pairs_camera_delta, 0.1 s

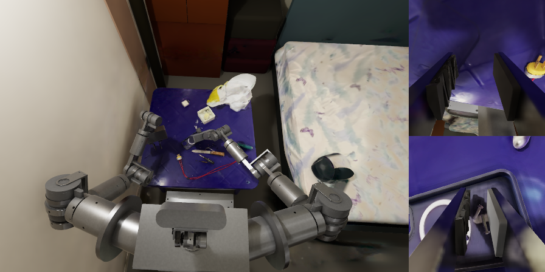R -65 -4 1500, -41 -3 91, 87 -29 39, 14. L -310 77 1376, 9 65 75, 95 -28 13, 30. Camera 1398, 1 -40 -92

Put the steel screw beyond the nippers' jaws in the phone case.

R: position x=+0 y=+0 z=+0 rotation rx=+0.0 ry=+0.0 rz=+0.1 grip=+1 | L: position x=+0 y=+0 z=+0 grip=+1
